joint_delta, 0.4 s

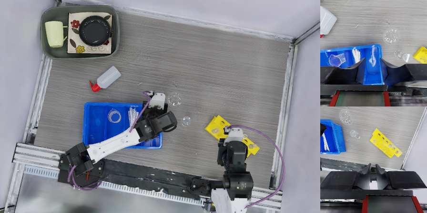R joints 9 58 82 -82 0 1, 178 -273 271, 52 9 -85, 17 -99 0, 16. L joints -55 104 88 -53 -31 -52, 283 18 141, 60 6 -80, 7 -100 -2, 45. Camera 147 -22 1526, 12 1 -99, 18 -98 1

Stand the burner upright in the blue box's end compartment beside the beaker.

R500500500500500500501 L503603651487499532506
